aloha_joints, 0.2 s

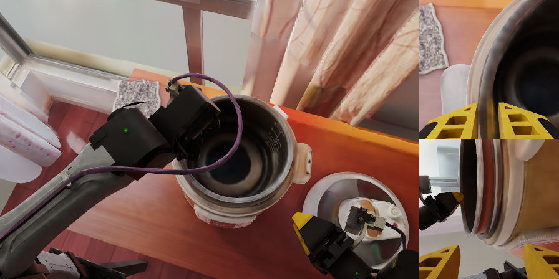R joints -1 52 39 -20 -54 57, 256 -152 251, 51 80 -31, -9 -31 -95, 48. L joints -31 98 102 -70 -17 -32, 359 119 252, 48 5 -88, 8 -100 -2, 12. Camera 155 -6 833, 33 11 -94, 31 -95 0
[-0.540, 1.714, 1.783, -1.230, -0.295, -0.551, 0.13, -0.023, 0.903, 0.689, -0.348, -0.951, 1.001, 0.52]

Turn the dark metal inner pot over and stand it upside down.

[-0.536, 1.750, 1.948, -1.335, -0.294, -0.550, 0.00, 0.039, 0.842, 0.586, 0.060, -0.812, 1.267, 0.51]
